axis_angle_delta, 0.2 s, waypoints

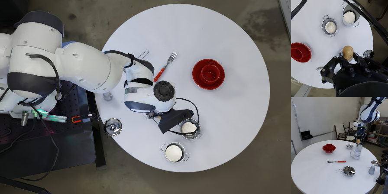R 513 -165 183, 3 -2 -100, -94 -34 -2, 43. Camera 399 -397 1415, 5 25 -97, 98 -19 0

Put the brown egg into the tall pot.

position: 0.5 -3.4 -0.1; rotation: 0.57 0.74 0.36 2.3; gripper: 0.3
